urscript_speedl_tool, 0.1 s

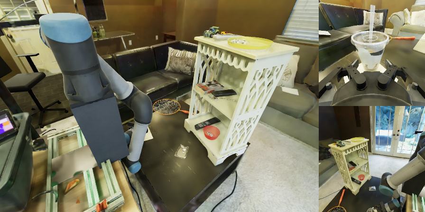R -167 823 849, 30 43 85, 95 0 -33, 85. Camera 907, -2 58 81, 100 3 0

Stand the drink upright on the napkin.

speedl(in_tool([-0.005, 0.001, -0.011, 0.00, 0.00, 0.00]), a=5)
rq_move(1)
